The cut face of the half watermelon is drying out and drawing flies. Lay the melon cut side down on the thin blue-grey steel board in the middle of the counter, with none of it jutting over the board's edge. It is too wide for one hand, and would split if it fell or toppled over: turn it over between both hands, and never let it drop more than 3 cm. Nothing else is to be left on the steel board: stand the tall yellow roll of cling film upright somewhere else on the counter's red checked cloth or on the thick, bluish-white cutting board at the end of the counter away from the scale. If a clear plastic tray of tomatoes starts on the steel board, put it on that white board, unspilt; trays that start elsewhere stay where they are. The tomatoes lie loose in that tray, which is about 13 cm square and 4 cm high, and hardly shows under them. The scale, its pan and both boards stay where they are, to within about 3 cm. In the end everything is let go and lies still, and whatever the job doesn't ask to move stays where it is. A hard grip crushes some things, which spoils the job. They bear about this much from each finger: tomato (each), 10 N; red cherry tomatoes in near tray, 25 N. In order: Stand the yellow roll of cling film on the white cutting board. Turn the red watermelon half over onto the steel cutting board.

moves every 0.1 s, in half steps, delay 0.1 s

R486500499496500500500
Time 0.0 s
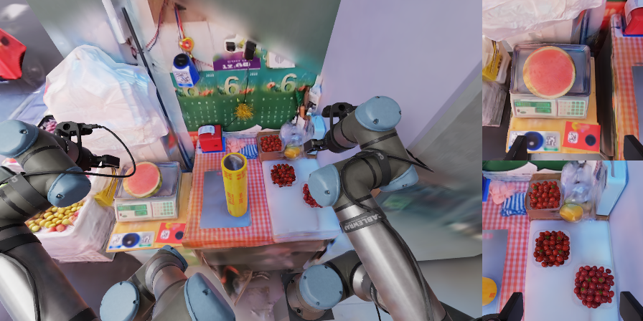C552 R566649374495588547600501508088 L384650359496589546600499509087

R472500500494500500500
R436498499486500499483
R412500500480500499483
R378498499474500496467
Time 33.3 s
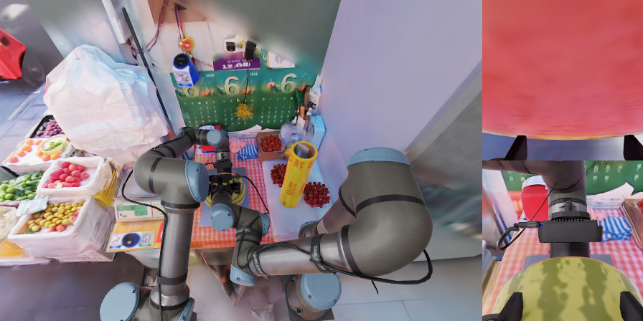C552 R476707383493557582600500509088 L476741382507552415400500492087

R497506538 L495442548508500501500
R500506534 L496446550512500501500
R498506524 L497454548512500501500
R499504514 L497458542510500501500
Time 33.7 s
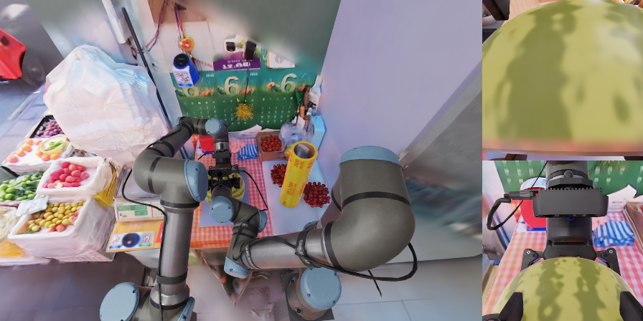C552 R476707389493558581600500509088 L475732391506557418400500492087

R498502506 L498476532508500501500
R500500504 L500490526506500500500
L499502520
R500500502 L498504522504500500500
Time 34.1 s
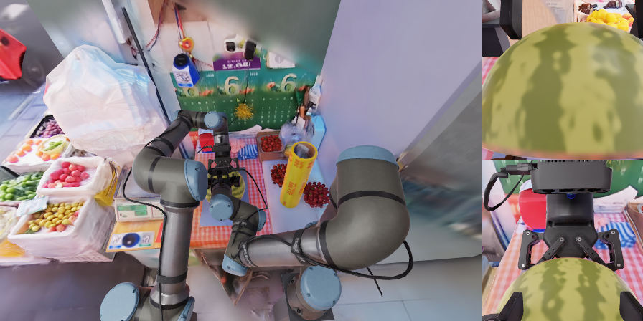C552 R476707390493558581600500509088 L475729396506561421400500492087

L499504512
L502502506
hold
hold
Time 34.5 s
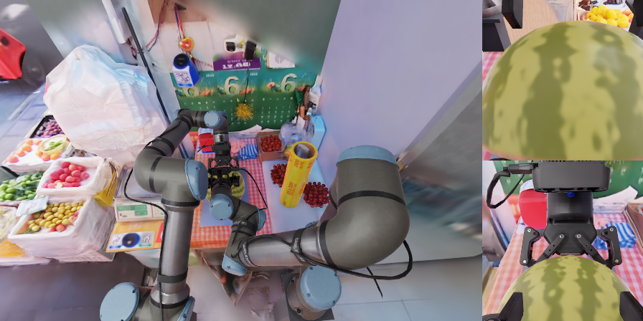C552 R476707390493558581600500509088 L475729398506561421400500492087

hold
R503496490
R501494482
R503498460 L500500500
R504504446 L498500502
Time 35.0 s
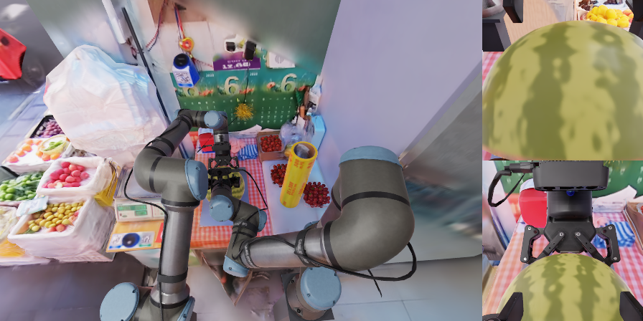C552 R476707387493558581600500509088 L475729398506561421400500492087

R505524426 L498502506
R504538420 L495504508
R504564424 L495506512
R503576436 L493506512
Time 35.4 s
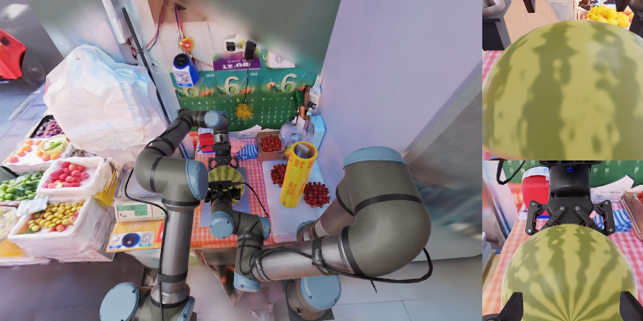C552 R477715372493558581600500509088 L475730399506561421400500492087

R503592456 L495506516
R500598468 L495506516
R501600490 L495508520
R500600504 L495510520
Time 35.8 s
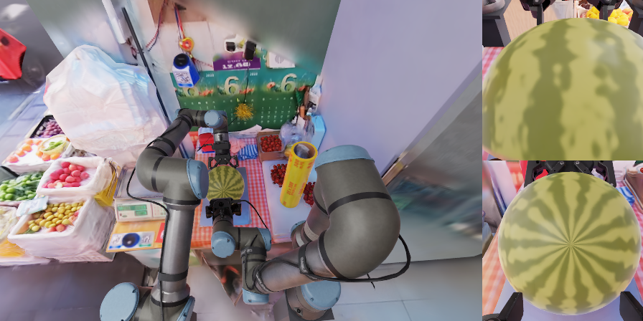C552 R477731367493558581600500509088 L474731401506561421400500492087

R500586522 L494512522
R500576528 L496512522
R500554532 L496512522504500500500
R498542530 L496514522508500501500
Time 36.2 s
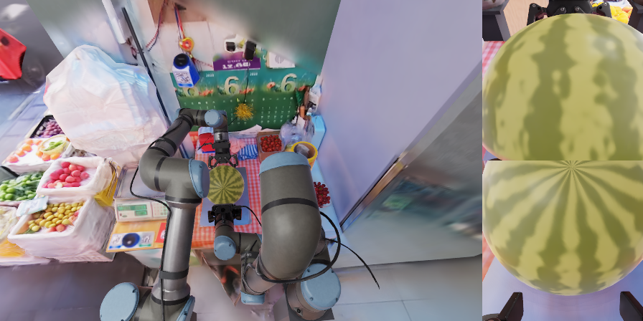C552 R477746372493558581600500509088 L474734405506562422400500492087

R499520520 L496516522510500501500
R499510512 L497514520512500501500
R498500506 L497514520512500501500
R498500506 L495516518512500501500
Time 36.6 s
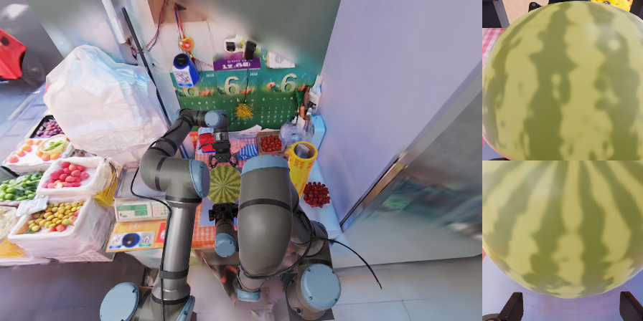C552 R476748374493558581600500509088 L474737408506567426400500492087

R498500506 L495518520514500501500
R500500506 L494522522516500501500
R500500506 L496522524518500501500
R500500506 L496524524518500501500
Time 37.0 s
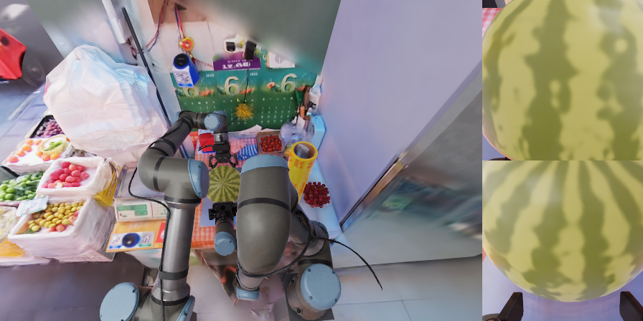C552 R476748375493558581600500509088 L473742412505573432400500492087

R500500506 L496524522518500501500
R500500506 L496524522518500501500
R500500506 L499522520520500501500
R500500506 L499522520520500501500
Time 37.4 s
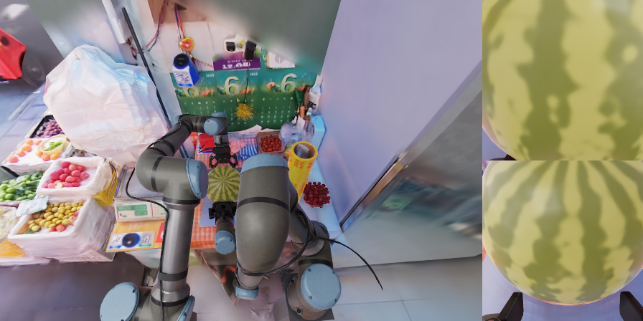C552 R476748376493558581600500509088 L473747416505581441400500492087

R500500506 L499522516518500501500
R498500506 L497520516516500501500
R498500504 L499516512514500501500
R500500504 L499512512512500501500
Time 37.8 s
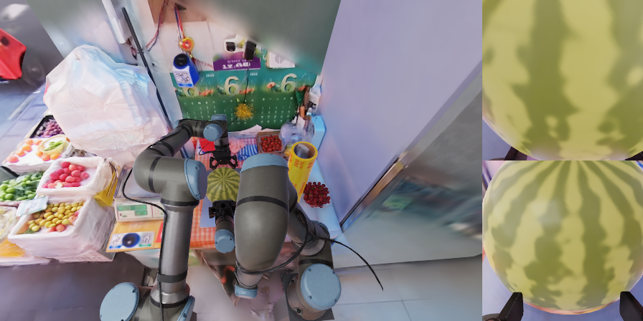C552 R476748377493558581600500509088 L472752419504586450400500492087

L499508512508500501500
L497504514
L499500518
L498500522
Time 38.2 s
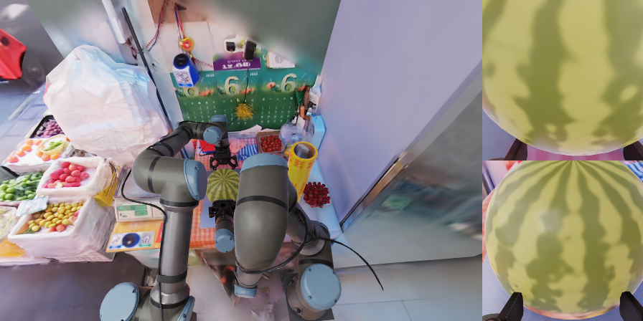C552 R476748378493558581600500509088 L472753422504588453400500492087

L496498522
L496500522
L494500522
L496502522
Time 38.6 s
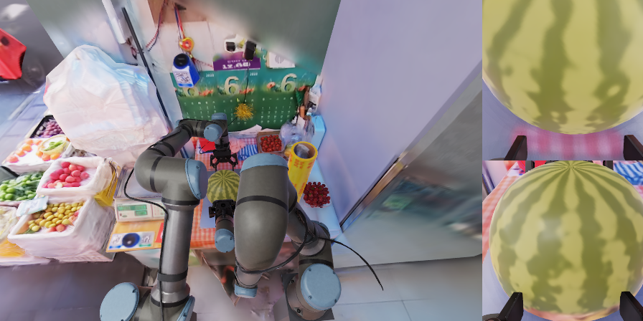C552 R476748378493558581600500509088 L472753425504588453400501492087

L495500514
L496502506
L496500502
hold
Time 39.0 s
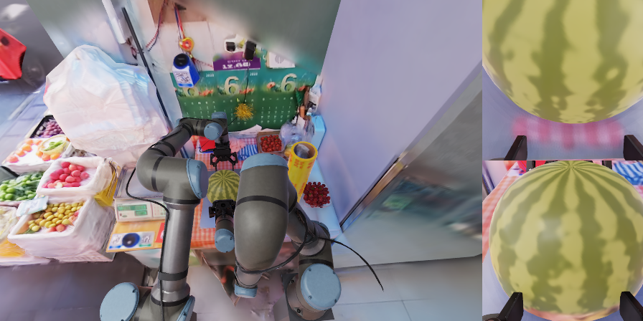C552 R476748378493558581600500509088 L472753426504588453400500492087

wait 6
R501496488 L500490504
R502490478 L499478508
R501472464 L499456514
R501460458 L499444518
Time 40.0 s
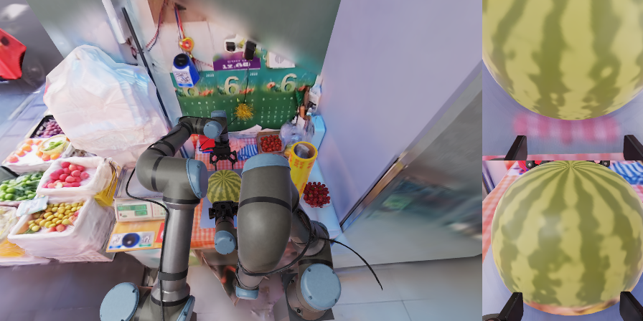C552 R476745374493558581600499509088 L472748428504588453400500492087

R500434466 L498430526
R502420476 L498426530
R501408486 L498426532
R499410484 L496428530
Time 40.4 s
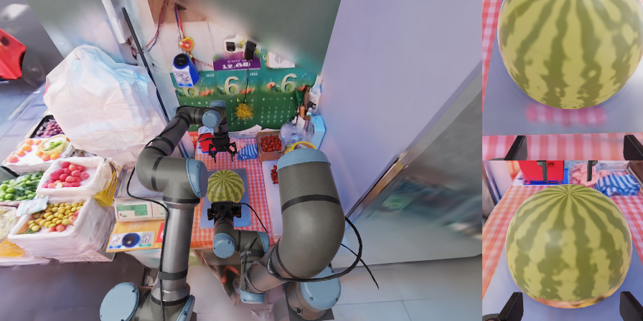C552 R477733369493558581600499509088 L471736433504588453400500492087

R499430488 L496446524
R499450492 L499462516
R498476496 L500486506
R498488498 L500494502
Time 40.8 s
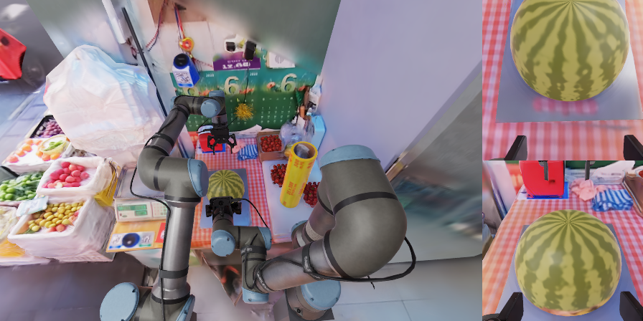C552 R477723368493558581600500509088 L471728437504588453400500492087

hold
hold
hold
hold
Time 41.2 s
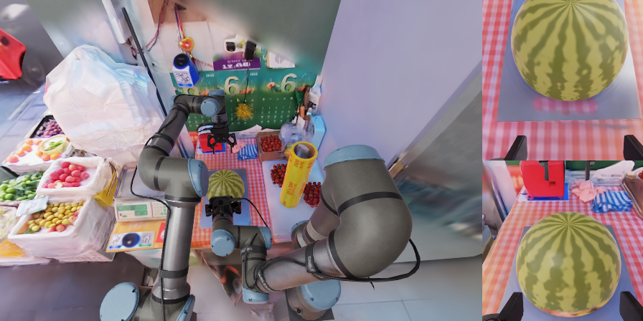C552 R477723368493558581600500509088 L471728437504588453400500492087

hold
hold
hold
hold
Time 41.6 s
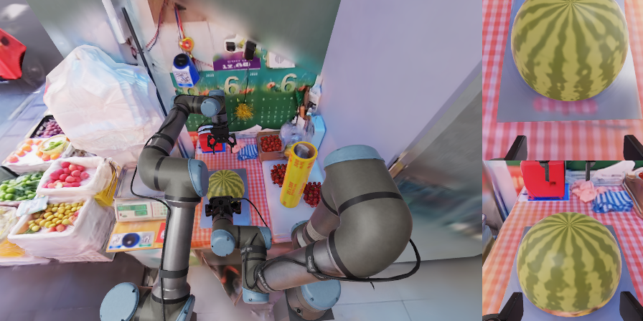C552 R477723368493558581600500509088 L471728437504588453400500492087

hold
hold
hold
hold
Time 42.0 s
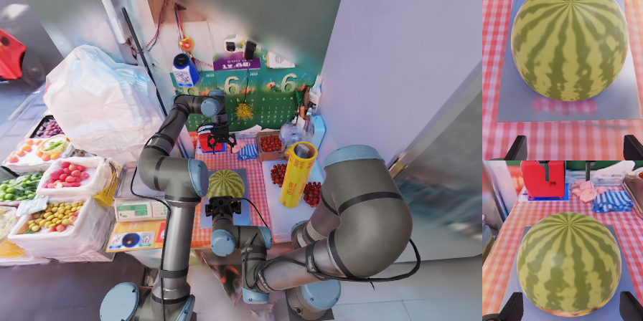C552 R477723368493558581600500509088 L471728436504588453400500492087

hold
hold
hold
hold
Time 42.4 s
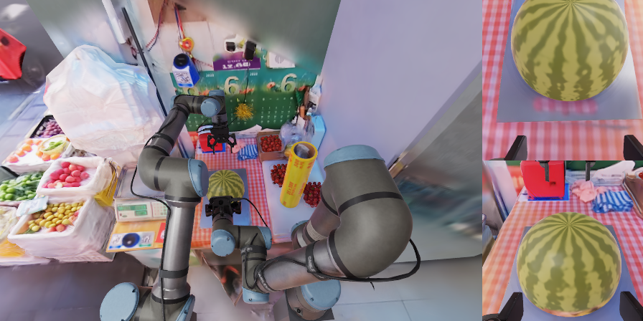C552 R477723368493558581600500509088 L471728436504588453400500492087

done
